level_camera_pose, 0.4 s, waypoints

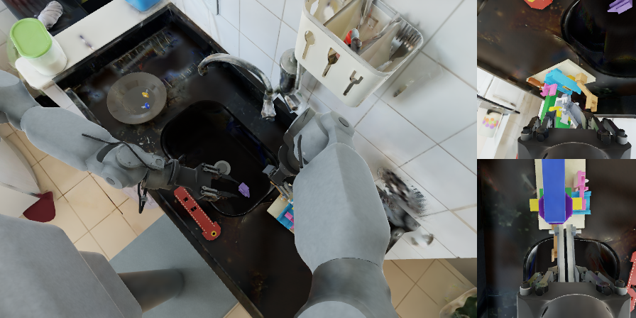R 101 750 222, -13 99 10, -66 -1 -75, 28. L -8 752 185, 86 51 -9, -1 20 98, 40. Camera 1080, 0 94 34, 100 0 0
R525687306487599510434499425028 L498688296586551491499520598040

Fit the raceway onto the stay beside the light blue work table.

R527689307488599510435499424000
